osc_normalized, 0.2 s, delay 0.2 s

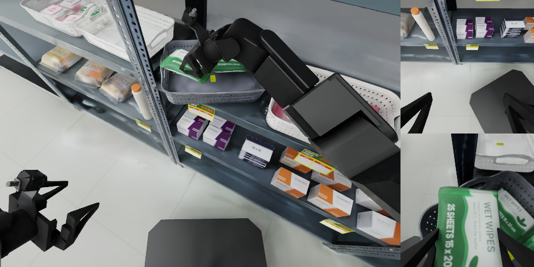R 658 51 122, 38 67 -64, 88 -48 2, 69. L 299 292 61, 62 -34 -71, -50 -87 -1, 93. Base. Camera 219 25 466, 50 -1 -87, -1 -100 0

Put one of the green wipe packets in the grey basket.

[0.090, -0.038, 0.004, -0.010, -0.004, 0.042, -0.25, 0.000, 0.000, 0.000, 0.000, 0.000, 0.000, -0.89, 0.000, 0.000, 0.000]
